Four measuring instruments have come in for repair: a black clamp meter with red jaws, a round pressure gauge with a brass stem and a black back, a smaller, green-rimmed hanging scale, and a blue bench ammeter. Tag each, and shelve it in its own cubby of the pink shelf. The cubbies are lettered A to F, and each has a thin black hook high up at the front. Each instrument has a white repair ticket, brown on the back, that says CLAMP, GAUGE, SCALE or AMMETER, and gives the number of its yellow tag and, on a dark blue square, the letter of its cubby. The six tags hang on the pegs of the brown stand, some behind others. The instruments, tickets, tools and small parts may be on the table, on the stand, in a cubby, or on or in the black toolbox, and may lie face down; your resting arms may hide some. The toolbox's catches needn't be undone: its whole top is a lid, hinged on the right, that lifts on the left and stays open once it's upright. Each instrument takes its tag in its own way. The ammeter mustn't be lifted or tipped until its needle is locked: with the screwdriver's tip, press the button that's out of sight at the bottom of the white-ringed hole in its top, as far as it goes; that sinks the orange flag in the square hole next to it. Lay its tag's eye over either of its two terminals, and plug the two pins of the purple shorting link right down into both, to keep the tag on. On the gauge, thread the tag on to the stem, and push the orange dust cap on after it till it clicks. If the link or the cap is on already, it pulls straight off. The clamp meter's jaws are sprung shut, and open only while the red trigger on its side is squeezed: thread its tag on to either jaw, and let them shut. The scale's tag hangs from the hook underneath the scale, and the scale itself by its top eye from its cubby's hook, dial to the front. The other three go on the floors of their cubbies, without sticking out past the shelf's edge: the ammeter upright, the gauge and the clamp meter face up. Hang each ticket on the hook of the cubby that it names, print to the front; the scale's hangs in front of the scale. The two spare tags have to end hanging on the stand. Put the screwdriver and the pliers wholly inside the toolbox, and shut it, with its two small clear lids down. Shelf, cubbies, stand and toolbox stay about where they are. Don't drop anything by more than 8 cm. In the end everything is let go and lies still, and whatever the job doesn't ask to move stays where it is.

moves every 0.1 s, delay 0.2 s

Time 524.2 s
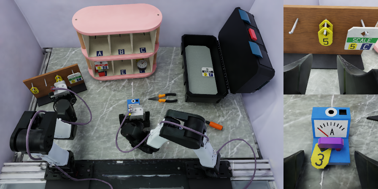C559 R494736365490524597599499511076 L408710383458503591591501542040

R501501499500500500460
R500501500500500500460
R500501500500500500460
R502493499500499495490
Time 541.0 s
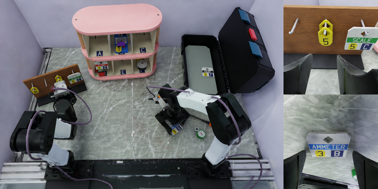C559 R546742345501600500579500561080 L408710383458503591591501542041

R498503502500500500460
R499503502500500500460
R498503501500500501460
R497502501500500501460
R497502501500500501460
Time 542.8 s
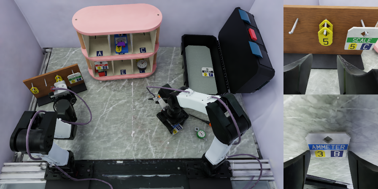C559 R546741345502600499579499561063 L408710383458503591591501542041

R460435551534512512490
R453431555539513514490
R448432555540513515490
R448433557540513516490
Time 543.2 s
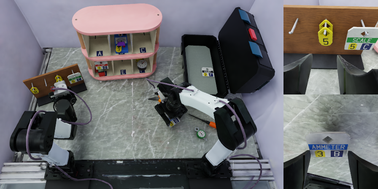C559 R536726356493597525585493552063 L408710383458503591591501542041

R448430559542513516490
R448426561544513517490
R448420561546514518490
R448416562547515520490
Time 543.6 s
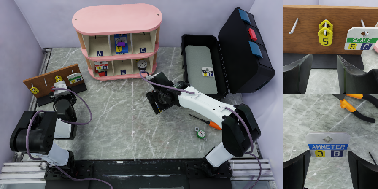C559 R524716367487585550588487545063 L408710383458503591591501542041

R449413562547515520490
R450412562547514519490
R450415560546515519490
R451415556546516520490
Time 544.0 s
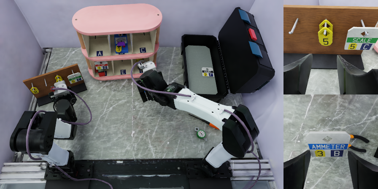C559 R510700382482559579593484533063 L408710383458503591591501542041

R449418552544514521490
R446419548542511522490
R447419546534509521490
R449419544527507519490
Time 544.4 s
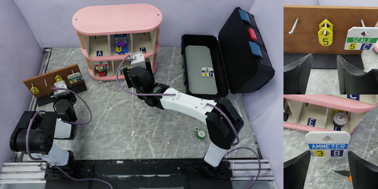C559 R495688397485527595597485520063 L408710383458503591591501542041

R466425540520506517490
R482437535515506515490
R496457521510505510490
R501470512507504507490
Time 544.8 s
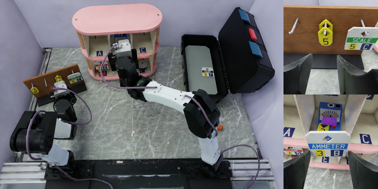C559 R480674410485507599599494515063 L408710383458503591591501542041

R504477506505504506490
R503477503505503506490
R503477503505503506490
R503477503505503506490
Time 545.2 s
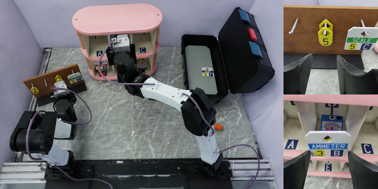C559 R480672413486505599599495514063 L408710383458503591591501542041

R502478503505503506490
R502482502504502505490
R502490501502501503490
R501498500
hold
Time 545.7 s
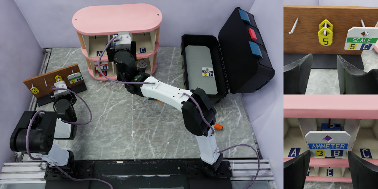C559 R481666413489500599599500511063 L408710383458503591591501542041

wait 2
R500501503
R500502506499501499490
R499502508
R497503509
R497508509498500498490
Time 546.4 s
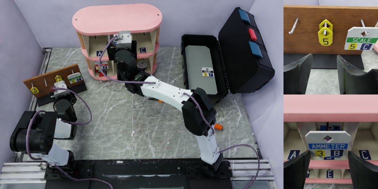C559 R481664415490499599599501510063 L408710383458503591591501542041

R497512510497500497490
R497512507497500497490
R497511504497499497490
R497511501497499497490
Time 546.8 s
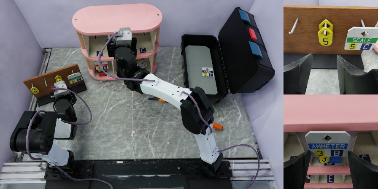C559 R481664418491498600600502509063 L408710383458503591591501542041

R497511501497499497490
R497511501497499497490
R497511501497499497490
R497511501498499497490
R497511501498499497490
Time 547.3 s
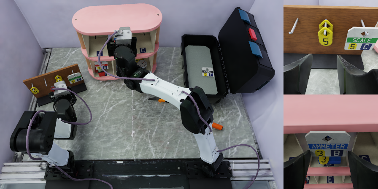C559 R481664418491498600600501509063 L408710383458503591591501542041

R497511501498499497490
R497509500
R499506500
R500498499
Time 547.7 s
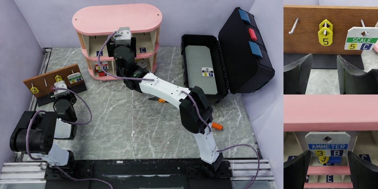C559 R480668418491502600600498509063 L408710383458503591591501542041

R501489498502499502490
R501488498502499503490
R501488498502500503490
R502488498502500503490
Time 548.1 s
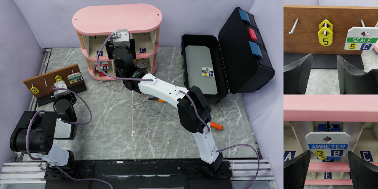C559 R480670418491503600600497509063 L408710383458503591591501542041

R502488498502500503490
R502489498502500502490
R502489498502500502490
R502489498502500502490
R501490499502500502490
R501494499
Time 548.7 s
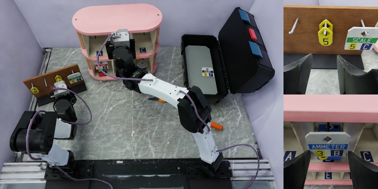C559 R480668418491502600600497510063 L408710383458503591591501542041

hold
R500503500
R500505500
R500505500
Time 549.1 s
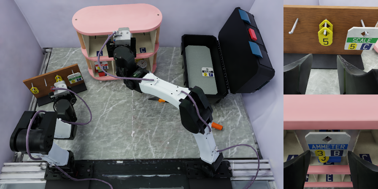C559 R481666418491500600600500509063 L408710383458503591591501542041

R499505502
R498505504
R498506507
R497506509
R497506511
R496509512
R495512512
R495513513
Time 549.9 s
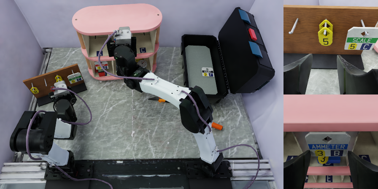C559 R481665419491500600600500509063 L408710383458503591591501542041

R495513512
R495513512
R495513511
R496513511
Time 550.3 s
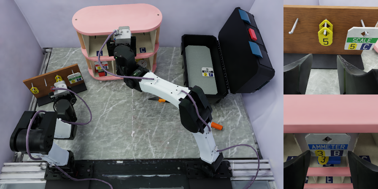C559 R481665419490500600600500510063 L408710383458503591591501542041

R496513511
R496513511
R497513510
R499513507
R501510505
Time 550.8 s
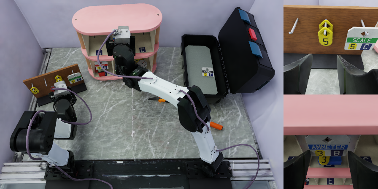C559 R479666421490499599599500510063 L408710383458503591591501542041

R499505500
R499504498
R499504498
R499504498
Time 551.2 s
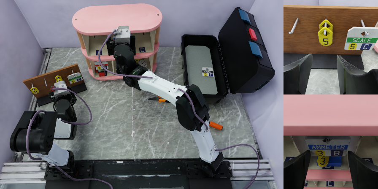C559 R480668423490500599599500510063 L408710383458503591591501542041

R499504498
R499504498
R499504498
R499504498
R500503499
R502503500
R502503500
R502503500
R501503499
R502503500
R502503500
R502503500
R500502500
R499502500
R498502501
R497502502
R497502503
R497502504
R497501503
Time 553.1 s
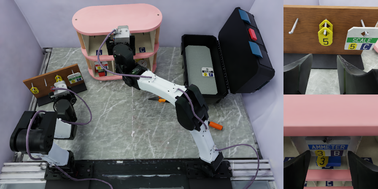C559 R480668423491501600600499509063 L408710383458503591591501542041

R497501502
R496500501
R497500500
R497500500
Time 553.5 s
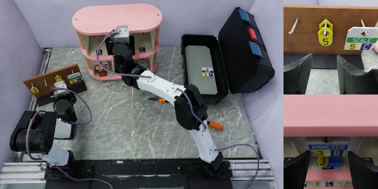C559 R479669424492501600600499509063 L408710383458503591591501542041

R497499500
R497500500
R497500500
R497499500
R498499501
R498499500
R498499500
R498499499
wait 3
R499499500500499501514
R500499500500500501513
R500498500500500501512
hold
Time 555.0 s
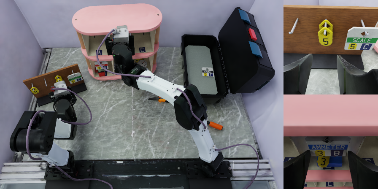C559 R479669424491501600600498509075 L408710383458503591591501542041

hold
R499498500
R499498500
R502498488
R506498476501502502500
R505505461497498501500
R501502446496494503500
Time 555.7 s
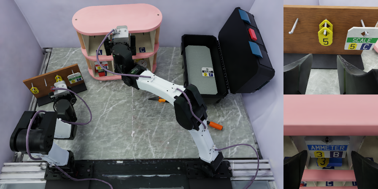C559 R479672423491503600600497509076 L408710383458503591591501542041

R518494442491493505500
R538496443486493504500
R557506448480494499481
R564518450476494494481
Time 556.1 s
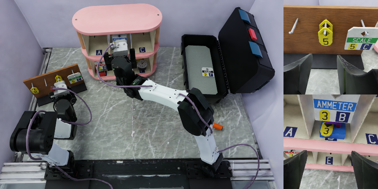C559 R481680406484514598598494517076 L408710383458503591591501542041

R567532452473493490486
R568544451471493488500
R568549448469491487500
R567548446469491487500
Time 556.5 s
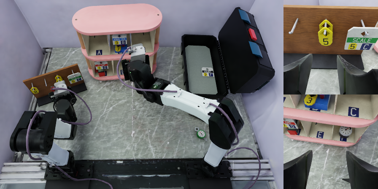C559 R503685391479540589596491526057 L408710383458503591591501542041

R565544446470490487500
R565543444470489487500
R564544443470488488500
R564544442470488488500
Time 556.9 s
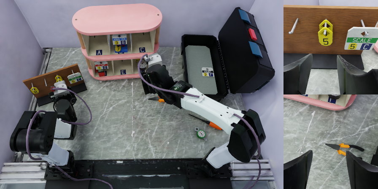C559 R522697377479565573593490536057 L408710383458503591591501542041

R563544441470488489500
R561542441470488490500
R561541441470488490500
R562540442471488489500
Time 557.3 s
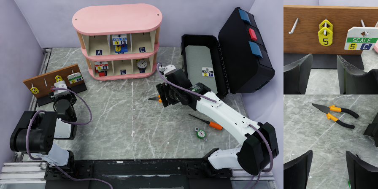C559 R539706365481582554590492543057 L408710383458503591591501542041

R562539446473488489500
R562538450475487489500
R560536454479488491500
R557535455482488492500
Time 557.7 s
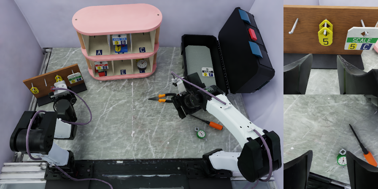C559 R558717352488595530587496549057 L408710383458503591591501542041

R545529459488492496500
R535523463492496498500
R519513474496497500500
R508507483497497501500
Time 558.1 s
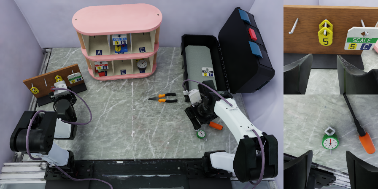C559 R574727341493599515585498552057 L408710383458503591591501542041

R501504489498496501500
R500505490497497501500
R501505490497498501500
R501505490497499501500
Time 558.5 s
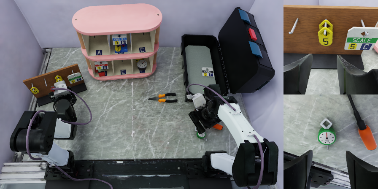C559 R576727340492598516584498554057 L408710383458503591591501542041

R501504491
R500502493
R500500496
R500500498
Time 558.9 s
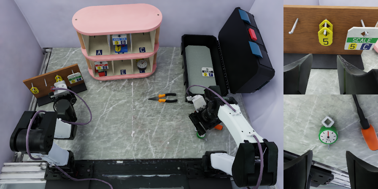C559 R576729338492599514584500554057 L408710383458503591591501542041

hold
hold
hold
R499504504501499500500
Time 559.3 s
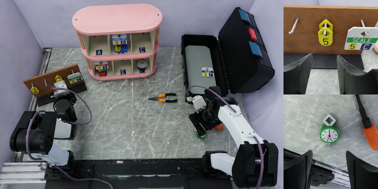C559 R576729337491599513584500555057 L408710383458503591591501542041

R499508508503499500500
R499512509503498500500
R498513511504498500500
R498513512504498500500
R497513513504498500500
R497514513504497500500
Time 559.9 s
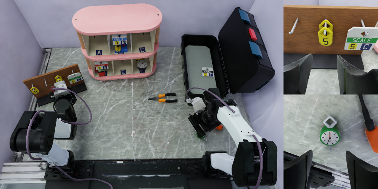C559 R576733337491599513583500555057 L408710383458503591591501542041

R497514513504497500500
R497513512504498500500
R497512513505498500500
R497509512505499500500
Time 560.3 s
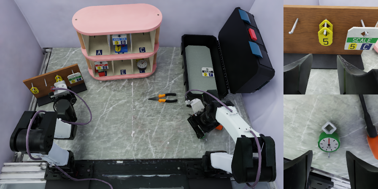C559 R576736337491599512583500556057 L408710383458503591591501542041

R497508510503499500500
R497507507
R497508505501499500500
R497508503
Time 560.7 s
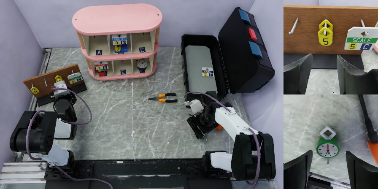C559 R576739338491599513583500556057 L408710383458503591591501542041

R497505505
R497503506
R497502507
R497502507
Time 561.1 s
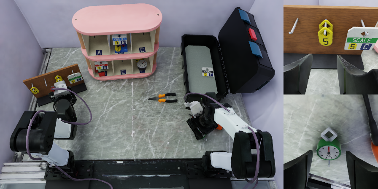C559 R576740337491599512583501556057 L408710383458503591591501542041

R497502506
R497501506
R497501506
R498501504
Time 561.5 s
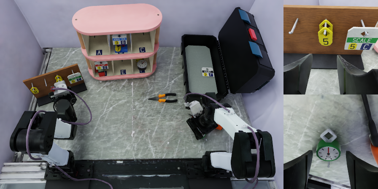C559 R576741338491599513582500557057 L408710383458503591591501542041

R499500502
hold
hold
hold
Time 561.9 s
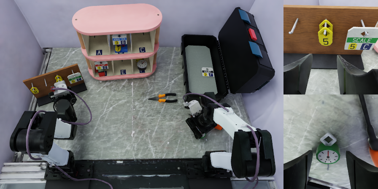C559 R575741339491599514582499557057 L408710383458503591591501542041

R500499500499500500460
R500500500499500500460
R500499500499500500460
R500499500499500500461
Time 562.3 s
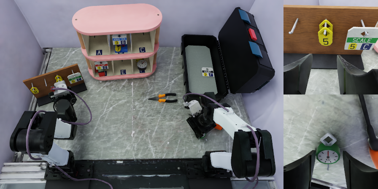C559 R575741339491599514582499557040 L408710383458503591591501542041

R500499500499500500461
R500499500499500500461
hold
hold
hold
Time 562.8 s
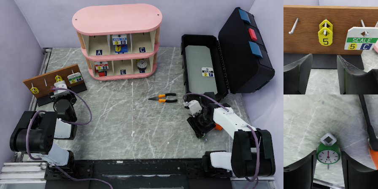C559 R575741339491599513582500557040 L408710383458503591591501542041

hold
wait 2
R499488500500503500490
R498476499500506501490
R489460518510508503490
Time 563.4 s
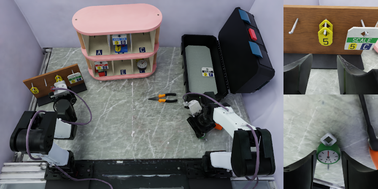C559 R575741338491599512582500557040 L408710383458503591591501542041

R480450536521508505490
R470446547529510507490
R465448551532512508490
R461449554534514510490
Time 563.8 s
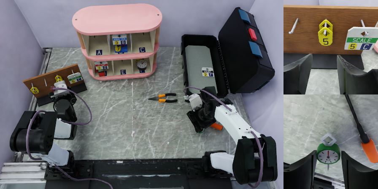C559 R569727347487595529585495553040 L408710383458503591591501542041

R458447559537516512490
R457442564540516514490
R456437567542517516490
R457432570544516516490
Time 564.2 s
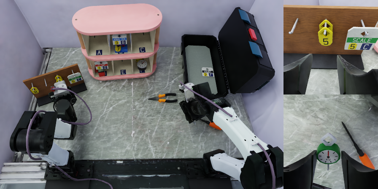C559 R557718356483585550588491546040 L408710383458503591591501542041

R457428571546515516490
R458426571546515516490
R458424570546515516490
R460420568547516516490
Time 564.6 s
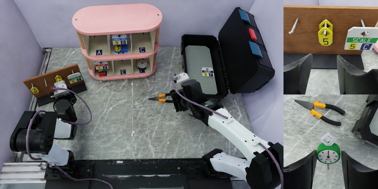C559 R541705373479560577592485536040 L408710383458503591591501542041

R461415567548516517490
R462412564548516519490
R463409561548516520490
R459414557545513521490
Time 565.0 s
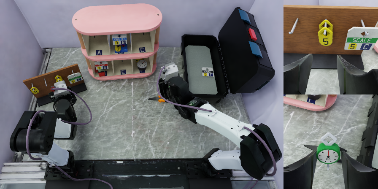C559 R528696387482535592595483525040 L408710383458503591591501542041

R455418553542510521490
R458420549535507519490
R463420545528506517490
R481427538522506515490
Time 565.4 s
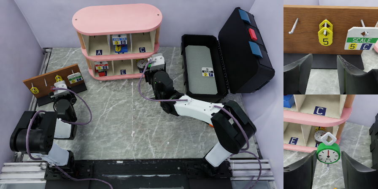C559 R511685405484504599598487516040 L408710383458503591591501542041

R495439533517507513490
R506461520512506509490
R510476512508505506490
R514481506506505504490
